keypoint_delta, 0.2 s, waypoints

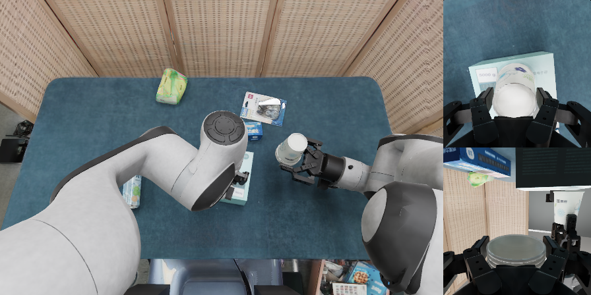R 199 686 249, -94 0 33, -33 -1 -94, 72. L 8 689 177, 0 100 0, -95 0 33, 58. Camera 857, 1 93 36, 100 -1 0

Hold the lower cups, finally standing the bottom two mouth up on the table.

R500500500498500495502500504 L500503500504501499495501501
